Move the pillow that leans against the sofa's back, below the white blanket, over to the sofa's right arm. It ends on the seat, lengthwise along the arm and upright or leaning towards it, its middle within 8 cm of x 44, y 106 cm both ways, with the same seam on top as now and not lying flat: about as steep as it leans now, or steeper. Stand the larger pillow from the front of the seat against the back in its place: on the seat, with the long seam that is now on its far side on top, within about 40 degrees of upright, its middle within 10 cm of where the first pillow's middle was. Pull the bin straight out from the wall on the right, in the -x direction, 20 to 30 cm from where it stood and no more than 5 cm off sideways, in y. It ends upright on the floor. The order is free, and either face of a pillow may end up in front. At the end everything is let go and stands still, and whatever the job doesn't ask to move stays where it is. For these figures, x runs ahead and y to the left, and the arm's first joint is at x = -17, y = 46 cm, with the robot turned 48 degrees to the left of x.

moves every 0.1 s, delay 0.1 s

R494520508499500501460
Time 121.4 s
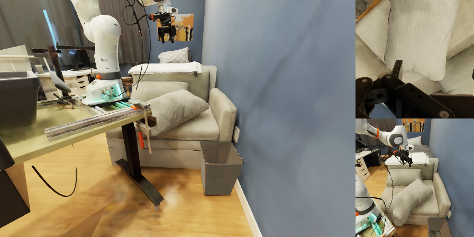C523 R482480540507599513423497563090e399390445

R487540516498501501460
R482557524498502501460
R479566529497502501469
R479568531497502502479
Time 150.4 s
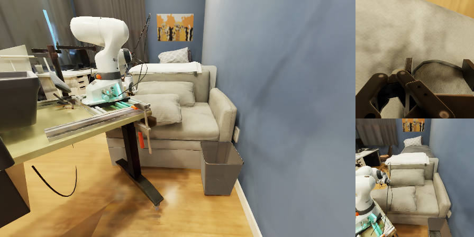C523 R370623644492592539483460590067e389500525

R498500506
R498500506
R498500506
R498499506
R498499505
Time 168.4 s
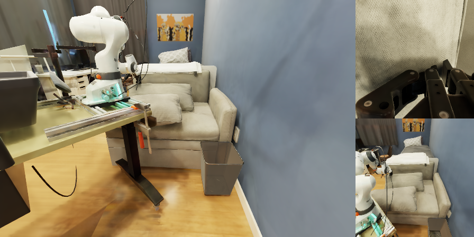C523 R396573652511586549503450587013e383455528

hold
hold
R502500499
R502500499500500499528
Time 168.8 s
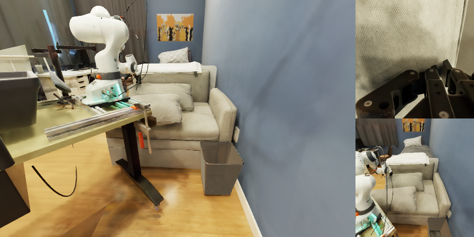C523 R396573652511587549502451587013e383455528

R502500499500500499528
R502500499500500499528
R502503497499500499520
R502509495498500499511
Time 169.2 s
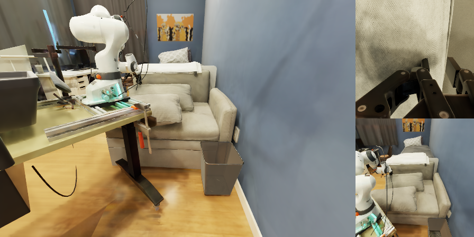C523 R396570653511586550502449586034e383454528

R503514493
R502514494
R501511497
R499508500
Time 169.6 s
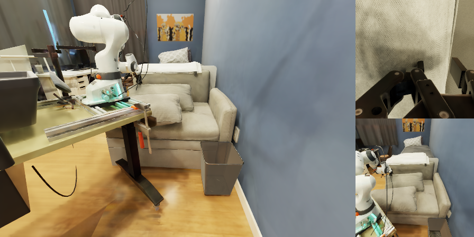C523 R397571652511586549502450587041e383453528

R499505502
R498503503
R498501504
R499500504
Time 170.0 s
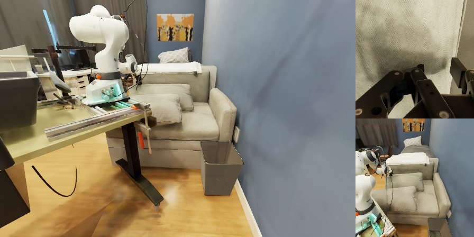C523 R397573651512587548501451587041e383454528

R500500504
R501500503
R501500502
hold
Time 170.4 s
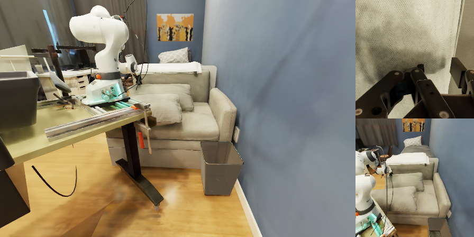C523 R396573652512586549501451587041e383454528

hold
hold
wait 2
R498485491
R496470482
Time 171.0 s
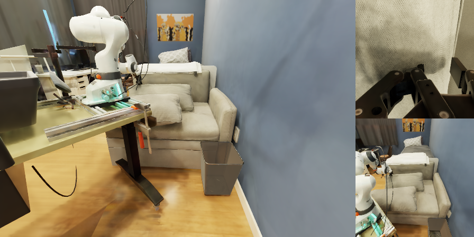C523 R397573652512586549501451587041e382454528

R496456474
R497447466
R516452467499498504500
R535462469499496506500
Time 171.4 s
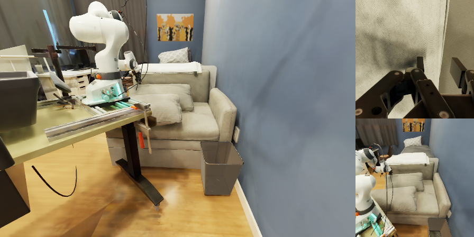C523 R396566651512586549501450587041e381449526

R556475475499493507500
R569481483500491508500
R573483489501489508500
R571483493502488508500
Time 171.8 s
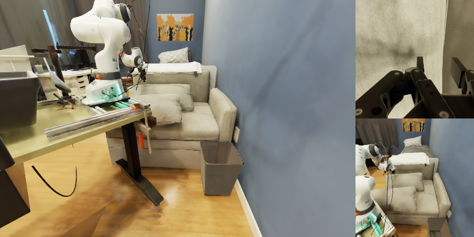C523 R413559646505588547502453588041e398438525

R567483495503487508500
R563483497502487508500
R561483501502487508500
R561484505502487508500
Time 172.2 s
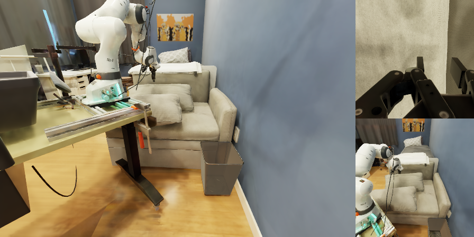C523 R438557644494588547499452588041e425436523

R562487508503487508500
R564490510503487508500
R542494511503490506500
R520496513504493503500
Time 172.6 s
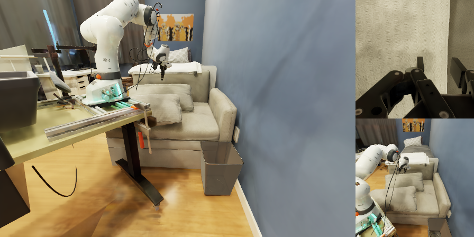C523 R460554642482587545495453588041e441439518

R500497513504495501500
R488497513503495500500
R488495510503496499500
R492494508502496499500
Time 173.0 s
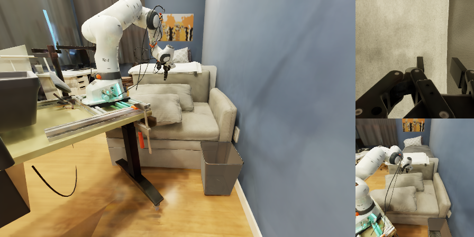C523 R464554644478586546494452587041e445443518

R496495505502497499500
R499497503
hold
hold
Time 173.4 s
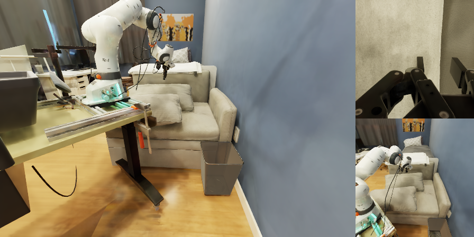C523 R462553646478585547491450586041e445443518

hold
hold
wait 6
R496512508
R492524516500498500500
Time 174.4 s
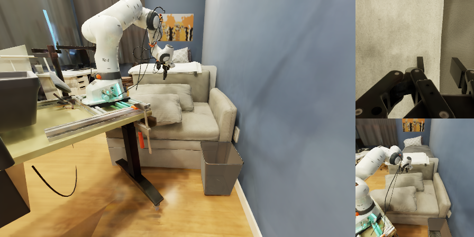C523 R462553646477585547491450586041e445444518

R491528520
R489534526
R489535528500498500500
R492529525
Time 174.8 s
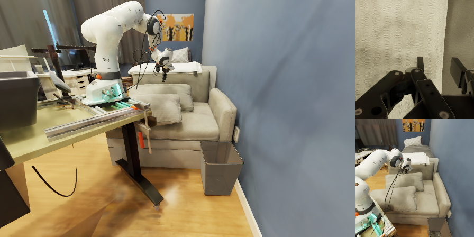C523 R459560650476585547490450586041e444451521

R495526522
R497523520
R497521518
R497518516
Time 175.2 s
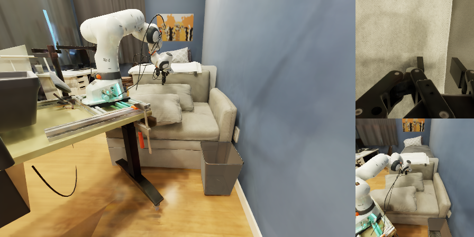C523 R457568654475585547489449585041e443461524

R497516515
R498510511
R498508510
R498507509
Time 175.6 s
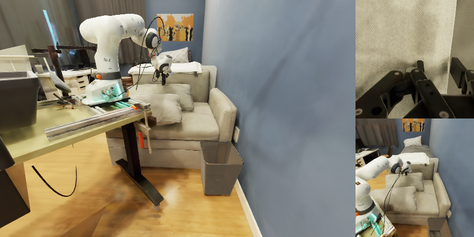C523 R456573658475584547488449585041e440469526

R497508509
R497509508
R496509508
R497507507
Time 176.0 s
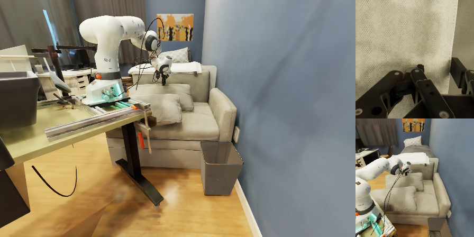C523 R456575659474584547488449585041e439473526

R497504506
R497502505
R497501503
R497501502
